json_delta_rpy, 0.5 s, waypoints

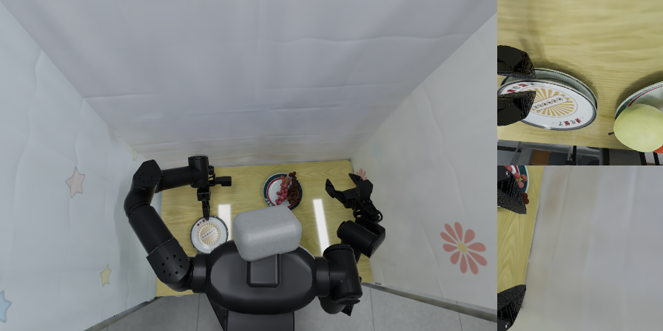R 380 -340 244, 80 21 -57, 26 -97 1, 92. L 214 228 40, -72 -8 -69, -68 -8 73, 15. Camera 57 45 1373, 30 0 -95, 3 -100 1

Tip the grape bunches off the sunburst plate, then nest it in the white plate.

{"left": {"position": {"x": 4.9, "y": -2.0, "z": 9.9}, "rotation": {"roll": 1.1, "pitch": -15.1, "yaw": -0.5}, "grip": 0.24}}
